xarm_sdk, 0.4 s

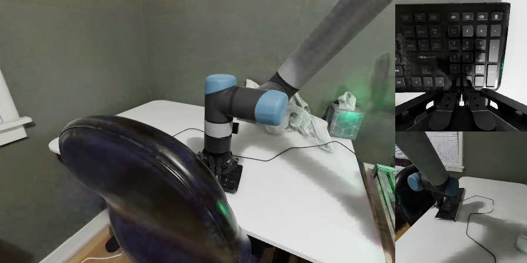R 515 101 36, 0 0 -100, -98 -22 0, 1. Camera 295 558 429, 48 -77 -43, -85 -53 0
arm.set_servo_cartesian([514.5, 100.7, 35.9, 179.9, -0.2, -77.4])
arm.set_gripper_position(13)

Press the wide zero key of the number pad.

arm.set_servo_cartesian([512.8, 100.6, 59.8, 180.0, -0.2, -77.5])
arm.set_gripper_position(411)
